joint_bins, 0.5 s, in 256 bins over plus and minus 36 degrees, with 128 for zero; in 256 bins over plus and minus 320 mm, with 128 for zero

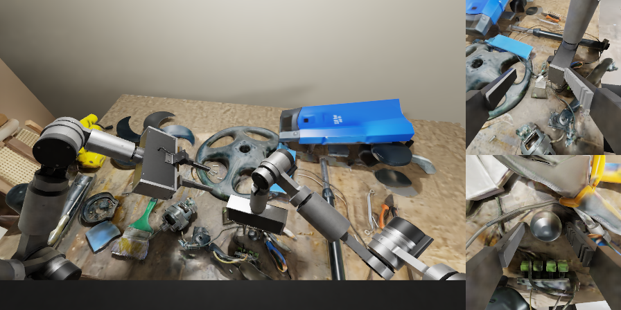R joints 143 -101 -136 -60 30 105 64, 430 -59 20, 0 1 -100, -30 -95 -1, 47. L joints -115 -88 121 -121 -49 95 23, 481 73 260, 12 -76 -64, -99 -15 -1, 58. Torso joints 577. Base. Camera 144 1 731, 66 0 -75, 0 -100 -1

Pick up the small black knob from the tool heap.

127 128 127 130 128 126 128 0 128 128 128 128 128 128 128 161 128 128 128 128
